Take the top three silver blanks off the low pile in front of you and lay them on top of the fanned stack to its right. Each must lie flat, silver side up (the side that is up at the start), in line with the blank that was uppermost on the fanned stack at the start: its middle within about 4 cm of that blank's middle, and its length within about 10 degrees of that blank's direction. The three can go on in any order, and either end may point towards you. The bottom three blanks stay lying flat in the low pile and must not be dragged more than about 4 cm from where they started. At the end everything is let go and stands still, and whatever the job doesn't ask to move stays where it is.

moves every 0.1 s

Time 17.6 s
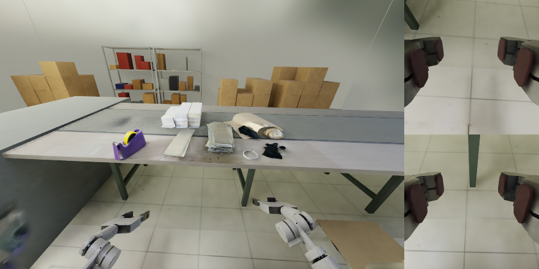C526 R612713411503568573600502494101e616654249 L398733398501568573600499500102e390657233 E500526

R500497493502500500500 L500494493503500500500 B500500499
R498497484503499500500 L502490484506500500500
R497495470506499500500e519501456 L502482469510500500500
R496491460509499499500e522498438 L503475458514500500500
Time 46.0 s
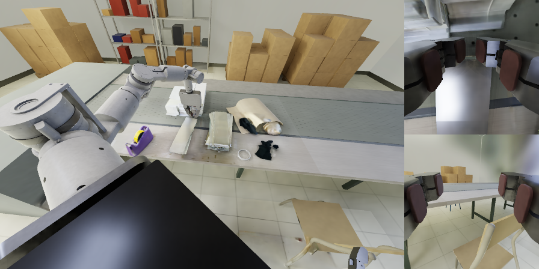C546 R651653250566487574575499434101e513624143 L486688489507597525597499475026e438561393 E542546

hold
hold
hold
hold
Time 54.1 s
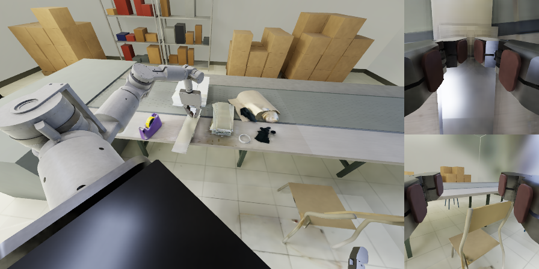C546 R653652253565488575575499434101e515623145 L486688491507596525597499476023e439560395 E542546

hold
hold
L500494500501500500500
L500489501502500499500
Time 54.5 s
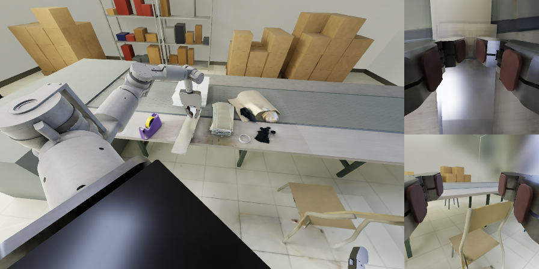C546 R653652253565488575575499434101e515623145 L486687490507596526597499476028e436558396 E542546

L501486501504501499500
L499483502506501499500
L501487498510501498500
L499489500514500497500
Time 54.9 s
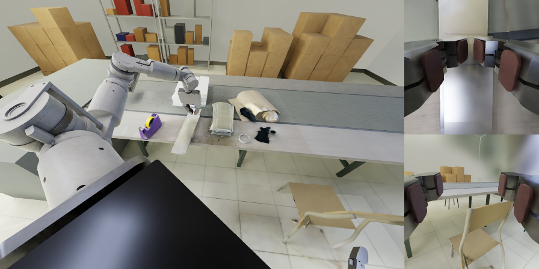C546 R653652253565487575575499434101e515623145 L486680492509592539597500476024e421551396 E542546

L495493499516501497506
L500496496512502497505
L501497493516502495500
L500495497526501493500
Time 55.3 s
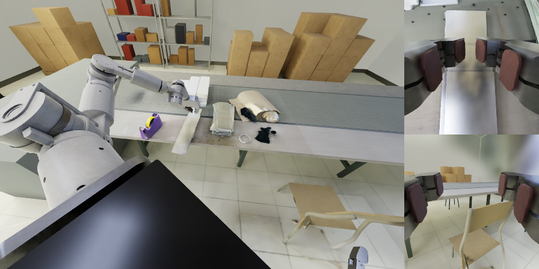C546 R653652253565487575575499434101e515623145 L486677493515579560597500475026e403555394 E542546

L500497494531502492500e453559483
L501497491534502491508e469561484
L502496490535502489510e489559487
L503499486531504491500e503553491
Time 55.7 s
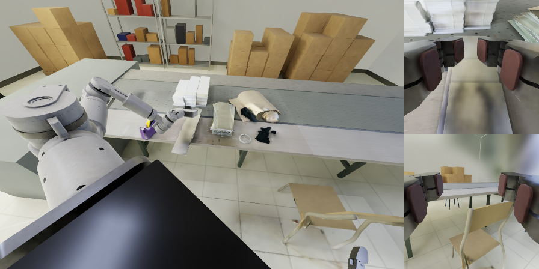C546 R653652253565487575575499434101e515623145 L484674494522545587597500476032e394574390 E542546

L503502485525504493500e514546494
L498506486515503498508
L498504486511503500508
L497500481510504501500
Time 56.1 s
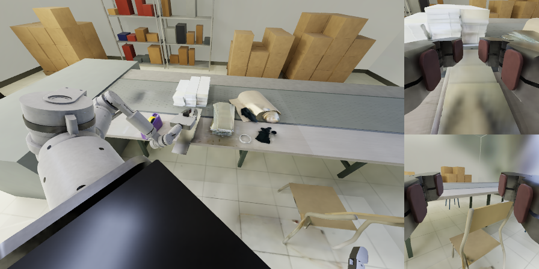C546 R653652253565487575575499434101e515623145 L485672489528520594596502471036e399588388 E542546

L495501475509504503500
L494500471508504504506
L493500468507505504507e489515490
L488499464507505506500e484512488
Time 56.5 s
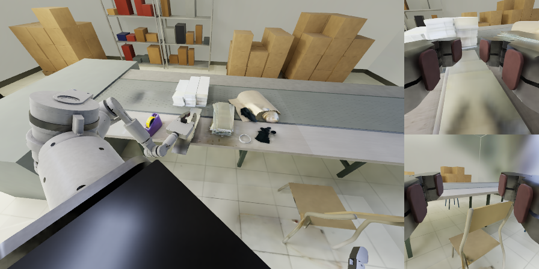C546 R653652253565487575575499434101e515623145 L482672475534510594593511465041e397594384 E542546

L483501457507506508500
L475500450508506510500
L470500444509507512500
L467501438510508514500
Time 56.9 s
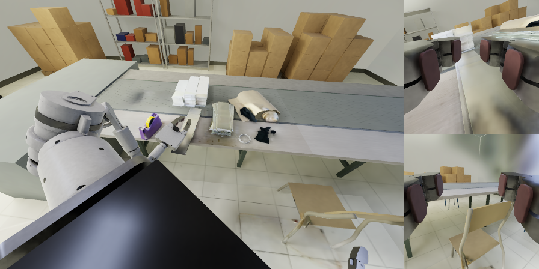C546 R653652253565487575575499434101e515623145 L471669453542502591586531459042e389597379 E542546

L464501437511507517500
L465502437511508518500
L467501440511508518500
L467506439514509523500
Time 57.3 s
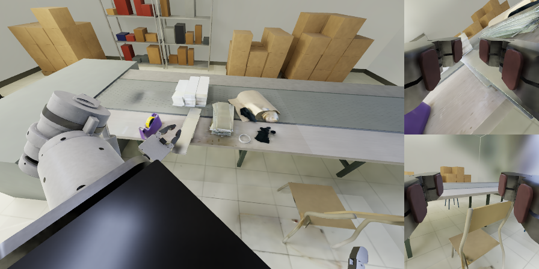C546 R653652253565487575575499434101e515623145 L457669427553499585567561459040e382601374 E542546

L467509437517511528500
L467514437520511531500
L466517439524512532500e502525484
L475520451522511527500e506527484
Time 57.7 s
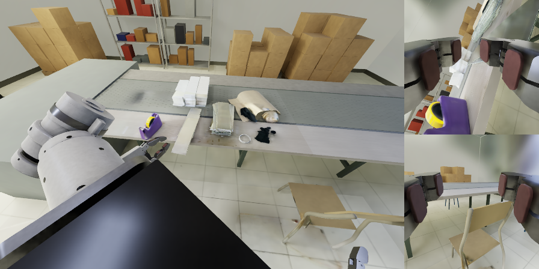C546 R653652253565487575575499434101e515623145 L442674402566500575525594478042e379609367 E542546

L484521462519509522500
L491524477513506515500
L498528489509504510500
L500526494506503507500
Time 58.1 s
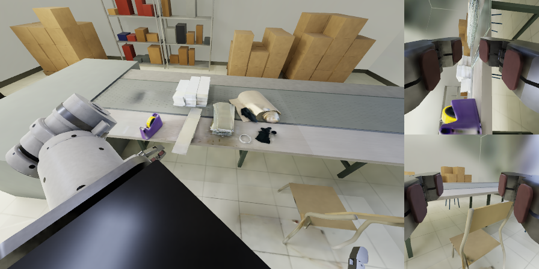C546 R653652253565487575575499434101e515623145 L439684394572501569502600497041e382618360 E542546

L500523496504502504500
L501515499502501502500
L504508501
L503502501
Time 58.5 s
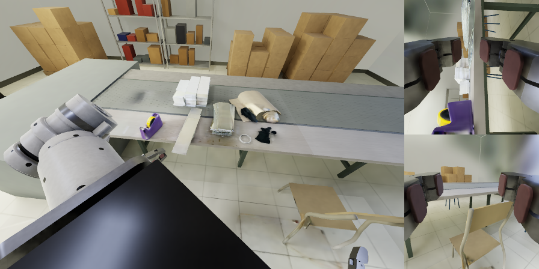C546 R653652253565487575575499434101e515623145 L439690393573501568499600499041e383621357 E542546

L501500500
hold
hold
hold
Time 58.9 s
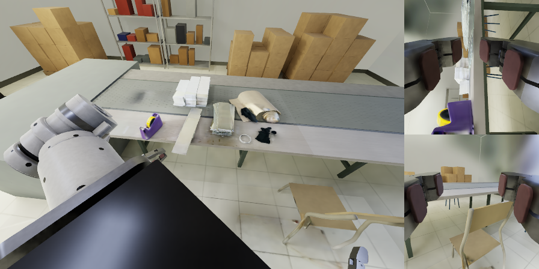C546 R653652253565487575575499434101e515623145 L439690393573501568499600499042e383621357 E542546

hold
hold
hold
L507500505
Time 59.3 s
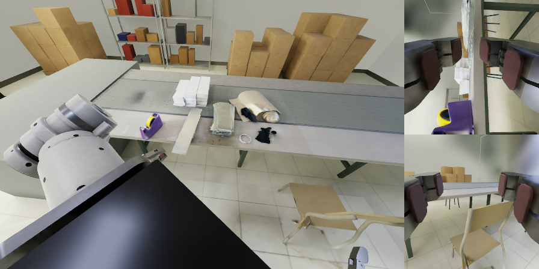C546 R653652253565487575575499434101e515623145 L440690394573501568499600499041e384621358 E542546

L514500509
L525499516
L533499522
L537498526
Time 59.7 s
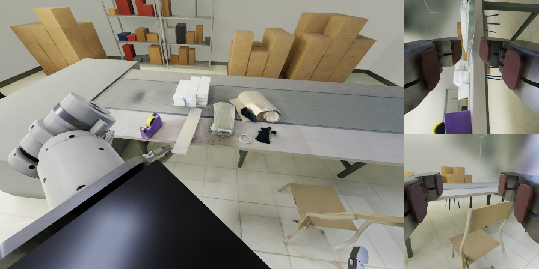C546 R653652253565487575575499434101e515623145 L452691401573501568499600499042e388619363 E542546

L540498529
L534498525501499499496
L528498521501499499495
L521499516
